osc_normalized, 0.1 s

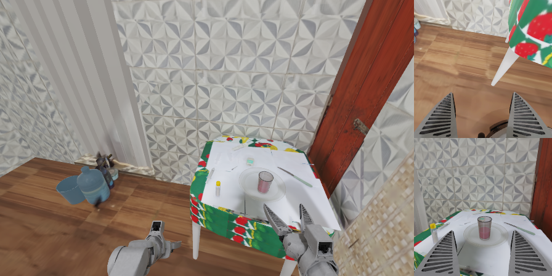R 420 -248 157, 98 0 -17, 0 -100 0, 119. L 442 218 -152, 51 -2 -86, -1 -100 2, 119. Base. Camera 47 23 692, 84 1 -54, 0 -100 0

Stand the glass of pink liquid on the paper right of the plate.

[0.000, 0.000, 0.000, 0.000, 0.000, 0.000, -0.98, 0.000, 0.000, 0.000, 0.000, 0.000, 0.000, -0.98, 0.030, -0.005, 0.014]
